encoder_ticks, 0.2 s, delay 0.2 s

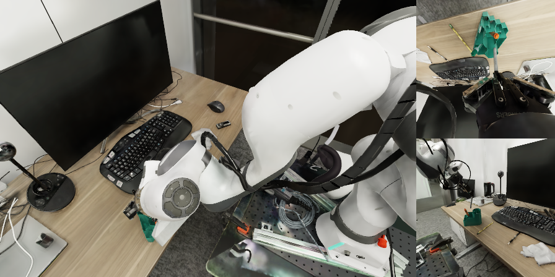R joints 49 19 -21 -124 -68 163 99, 575 307 212, 61 -5 -79, 9 100 0, 13. Camera 235 444 837, 36 -55 -76, -84 -54 0
2609,2260,1807,633,1276,3906,3170,13

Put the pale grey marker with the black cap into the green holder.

2652,2288,1783,662,1215,3886,3331,0
